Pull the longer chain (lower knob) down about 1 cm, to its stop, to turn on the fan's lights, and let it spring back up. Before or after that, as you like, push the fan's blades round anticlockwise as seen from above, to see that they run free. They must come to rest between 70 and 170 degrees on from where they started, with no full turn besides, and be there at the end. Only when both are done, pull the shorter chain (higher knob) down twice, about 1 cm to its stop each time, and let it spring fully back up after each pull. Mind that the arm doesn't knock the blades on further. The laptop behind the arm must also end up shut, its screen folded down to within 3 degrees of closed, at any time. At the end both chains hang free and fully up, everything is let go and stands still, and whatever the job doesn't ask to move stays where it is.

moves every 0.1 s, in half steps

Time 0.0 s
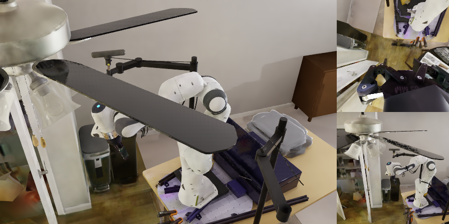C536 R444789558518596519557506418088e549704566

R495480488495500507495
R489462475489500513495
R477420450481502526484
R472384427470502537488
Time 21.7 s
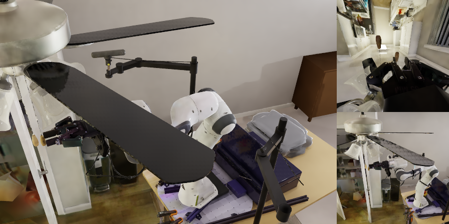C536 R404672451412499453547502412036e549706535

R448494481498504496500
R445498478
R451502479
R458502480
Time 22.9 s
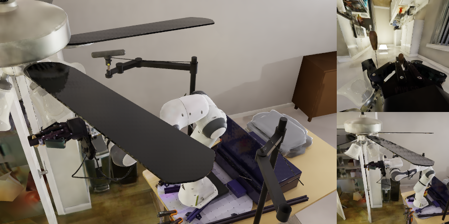C536 R394670447411499454546500411016e540706530

R502512502500500496485
R507512505502500496485
R507530505502500496485
R507548505
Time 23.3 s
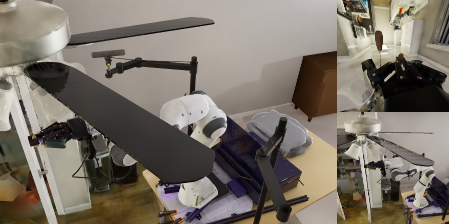C536 R395670447411499454546500411016e540706530

R505564506503502494490
R505574506503502494490
R505574506503502494490
R505562506
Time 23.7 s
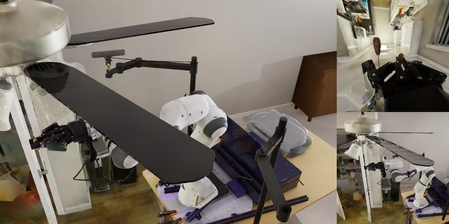C536 R395673447411499454546500411016e540706530

R505570506503502494490
R503576506505502491490
R503582506505502491490
R503588506505502489490
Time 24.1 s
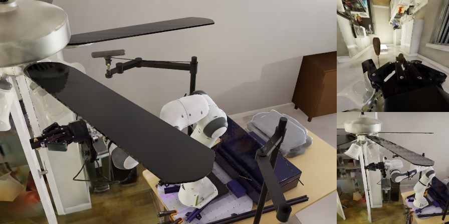C536 R395673447412497453547500412016e540706530

R501594506507502489490
R500600504507502487490
R498602504509502487490
R498602504508502485490
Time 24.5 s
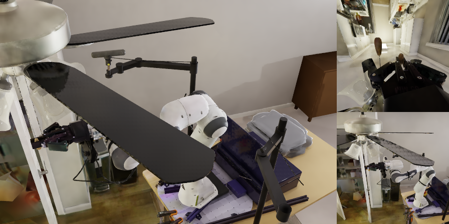C536 R396673447412496453547500412016e540706531

R496602502508502485490
R496602502508502485490
R496602502508502485490
R496602502508502485490
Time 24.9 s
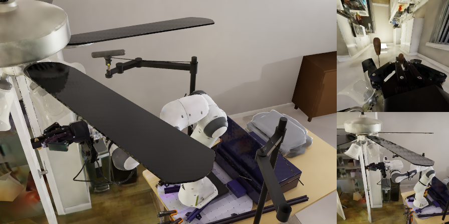C536 R396673447412496453547500412016e540706531

R496602502508502485490
R496602502508502485490
R496602502508502485490
R496568502508502485490
R496536502507502487490
R496502502507502489490
R496466502505502491490
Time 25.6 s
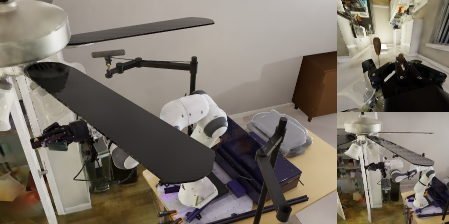C536 R396672447412498453547499412016e540706531

R498466504504502496490
R498476504
R498486504
R501486506
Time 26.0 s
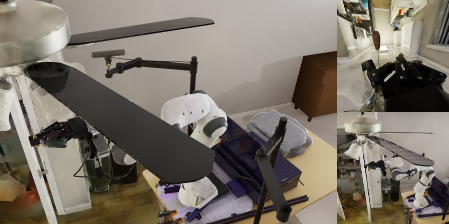C536 R395670447411501454546500411016e540706531

R500510504
R502534504500502500490
R502534504
R502552504
R502564504502502498490
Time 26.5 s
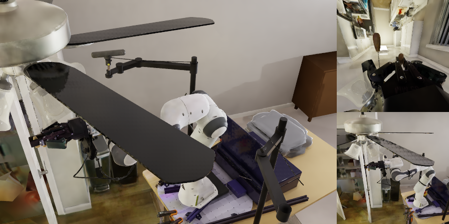C536 R395671447411500454546500411016e540706531

R502572504
R503566506
R502568504503502494490
R502574504505502491490
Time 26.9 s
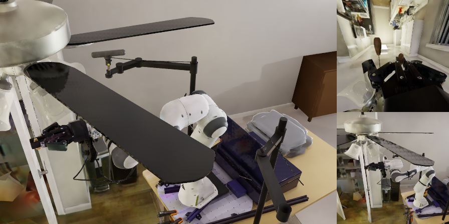C536 R395673447411498454546500411016e540706531

R502582502505502491490
R502588502507502489490
R500594502507502489490
R500600502507502487490
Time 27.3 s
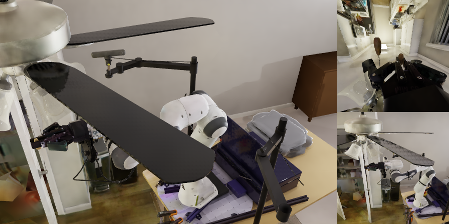C536 R395673447412497453547500411016e540706531

R500604502509502487490
R498606502508502485490
R498606502508502485490
R498606502508502485490
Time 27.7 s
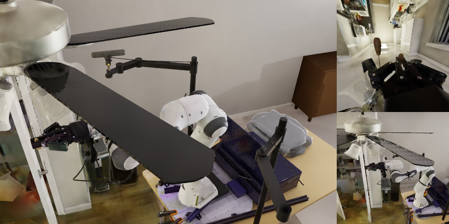C536 R396673447412496453547500412016e540706531

R498606502508502485490
R496606502508502485490
R496606502510502483490
R496606500510502483490
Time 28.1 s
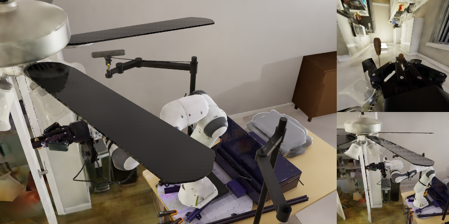C536 R396673447412495453547500412016e540706531

R496606500510502483490
R496574500508502485490
R496544500509502487490
R496516500507502489490
R496488500505502491490
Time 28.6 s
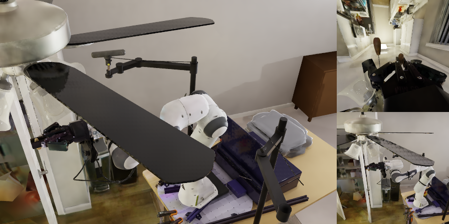C536 R396673447412497453547499412016e540706531

R498488502505502493521
R498492504504502496521
R496506504504502498521
R499508506504502500511
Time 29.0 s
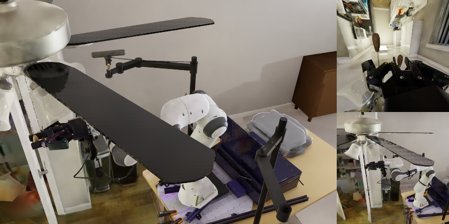C536 R395671447411500453547499411037e540706531

R520502516
R541500528
R570504553502510500500
R596508574502518500500
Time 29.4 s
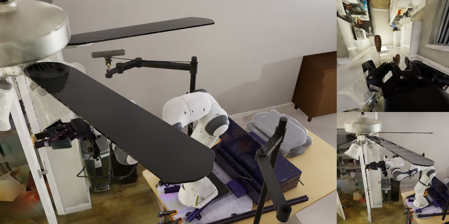C536 R398672449412501453547499412037e544706532

R586518626504538502500
R571526671502558502500
R542532709498570504500
R522536727499576506500
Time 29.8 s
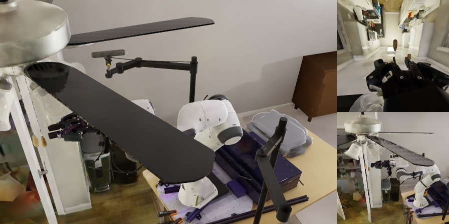C536 R403676467404503473527500404037e559712526

R511538732499576508493
R506534729499572510493
R512530722499570510489
R519528717499568510495
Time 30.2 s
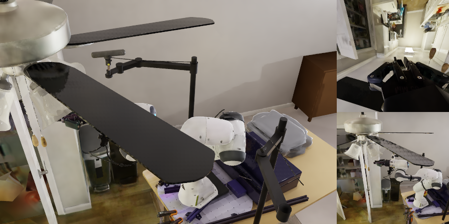C536 R399682499400503506494501400027e565724510

R533526712499570508491
R544524706499570510495
R560522701501570510491
R571522698503572510500
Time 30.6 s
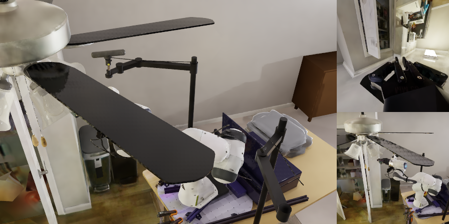C536 R400688529408504538462501407018e561735496

R585524692503572508492
R594524687503574508495
R608522682503574506491
R619520676503576506495
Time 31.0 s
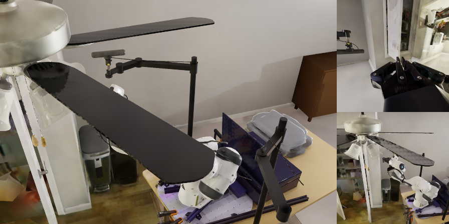C536 R407695558427507567432501426009e551748485

R634520667502576504491
R644520658502574504495
R656520644500574502494
R663522635498574502500
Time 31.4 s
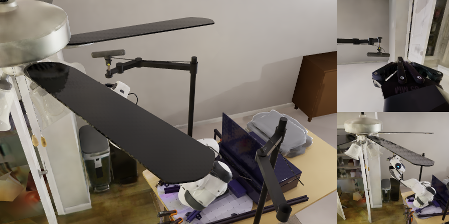C536 R424701584457511590410502456001e539757479

R674524620494574503500e443562478
R677526610492574503500e448546485
R681530593488570503500
R684532583484568504500
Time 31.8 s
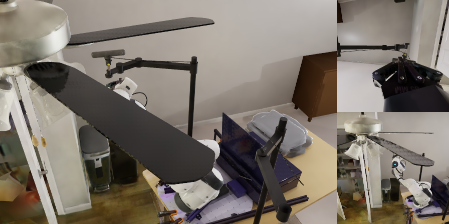C536 R447708602494519598400502494000e530761477

R689534570481566506500
R693534560479566508500e458502502
R694536546477566511500e468492505
R691542534473562513500
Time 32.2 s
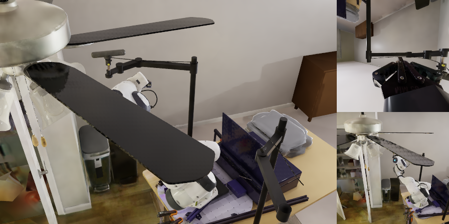C536 R476714612530532590405501531000e522760478

R684550525466556518500
R681554523462552522500
R679558517459546529500e490442523
R676560513457544533500e499432526
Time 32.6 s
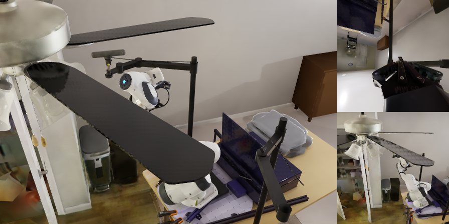C536 R505721614551550570419501559000e517756480

R672566506454538539500
R667572500453532545500
R664574494453528549500
R664574491451522551500
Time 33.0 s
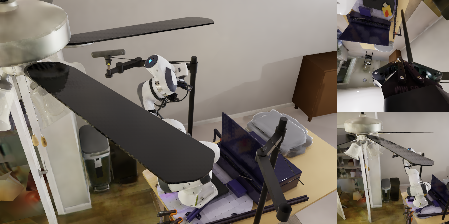C536 R533731612550574545434499575000e518747484

R661576483451516553500
R659576479454512555500
R654574473454508559500e548414551
R651570468456506559500e557410560
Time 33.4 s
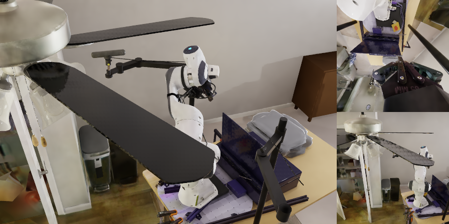C536 R559743607531593521444500583000e521736490

R639562465460504559500
R627556464464502556500
R596540474473498545500
R570528480480496534500
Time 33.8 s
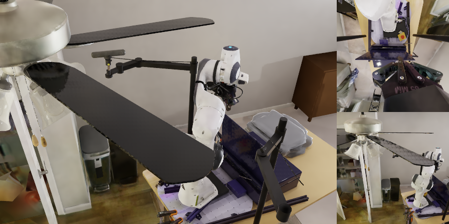C536 R580753601506600503450500587000e529726497

R533510492488494521500
R510500499493490511500
R494494505497488506500
R490494503500488504500
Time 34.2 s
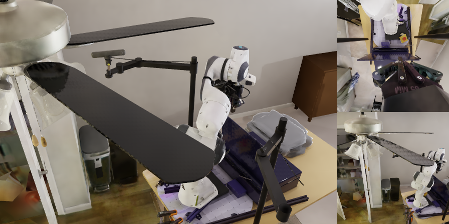C536 R584754600500600499452501587000e531722501

R488496505500488504500
R488496505500488504500
R488498505500490504500
R488498505500494504500
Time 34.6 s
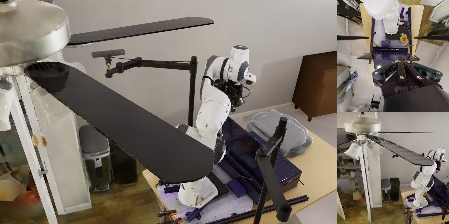C536 R584754599501600499448501585000e531722501

R490498505500496504500
R492500505
R494500505
hold
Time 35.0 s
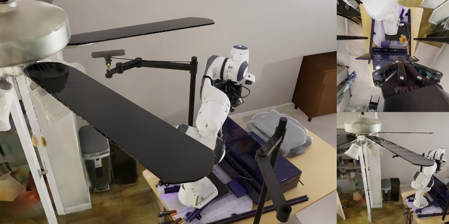C536 R583754600499600499447500585000e531722502

hold
hold
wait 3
R508522495502502500500
R517542492
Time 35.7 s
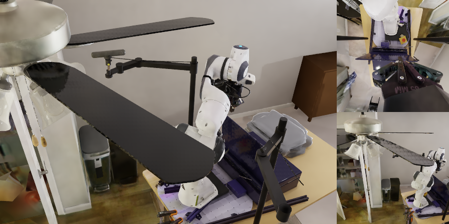C536 R583754600499600498447501585000e530722502

R527570489502504500500
R535592488504504498500
R541606486504504496500
R533584486505502493500
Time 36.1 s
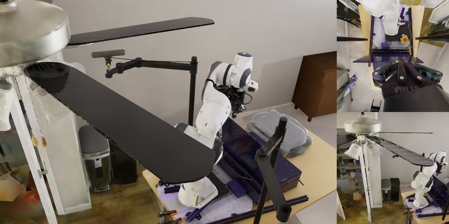C536 R587764599496600497450501587000e529722502

R525586487505502493500
R519588490507500491500
R519596490507500491500
R511606491509498491500
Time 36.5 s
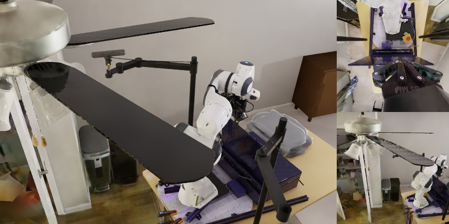C536 R590776597496600496452502588000e528723501

R505610493509498493500e506554445
R500590496509496493500e506554447
R507574505511496493500
R518560516511496491500
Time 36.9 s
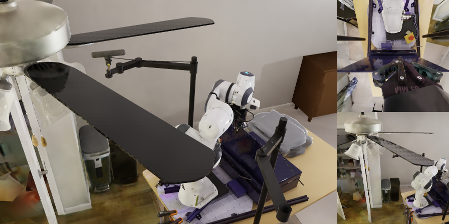C536 R592788597496600496452502588000e528724500

R531542525511496491500
R535528530509496493500
R540518534505496493500
R546514537503496494500
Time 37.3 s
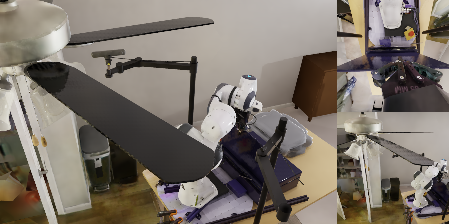C536 R596791599498600500453499588000e530724500

R563512548499496494500
R580512556499494494500
R583512558499494494500
R591520561497494494500
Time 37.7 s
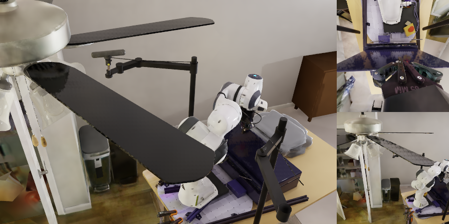C536 R604792603497600501453497588000e536719506

R595526562497496492500
R600530566497496492500
R578526552497496492500
R576532550497496494500
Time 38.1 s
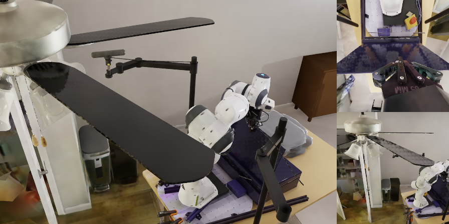C536 R615795610498600500452498588000e543713516

R574538552497496494500
R580546556500496496500
R561538546e545480568
R559546546e542480576
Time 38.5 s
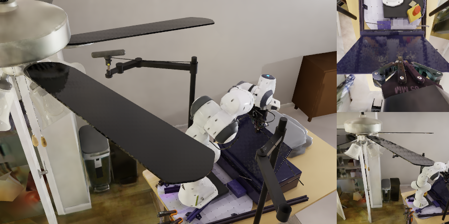C536 R625800614499600500452500588000e548709526

R560552550
R564562555
R549550545
R547558543
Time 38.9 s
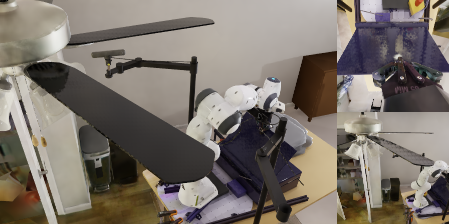C536 R634807619498600501452499588000e553706537

R545564543
R549576547
R540562536497498494500
R539566530493498493500
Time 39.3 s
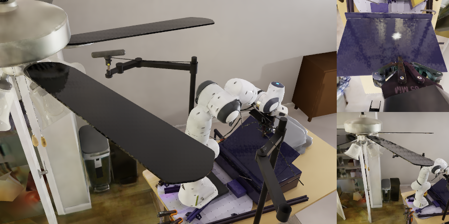C536 R639816624496600503452496588000e553705554

R535568528493498493500
R532558519493498491500
R545570509486498485500
R534556502485498488500
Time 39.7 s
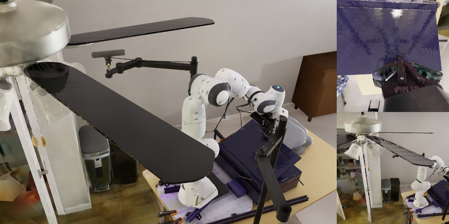C536 R643824628497600503451496587000e547706578

R528568503489500493500
R526574503496500496500
R525578507
R519556504
